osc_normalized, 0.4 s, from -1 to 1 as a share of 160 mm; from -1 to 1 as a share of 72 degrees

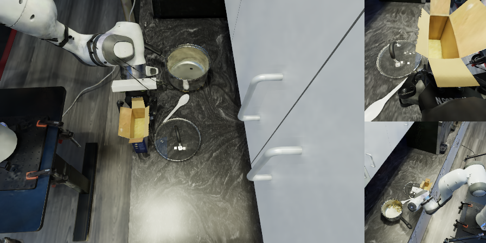R 552 6 34, 1 -71 -71, -100 -2 0, 62. Camera 675 -422 880, 3 45 -89, 100 -7 0

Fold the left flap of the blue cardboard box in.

[-0.003, 0.210, 0.216, 0.000, 0.000, 0.000, -0.40]
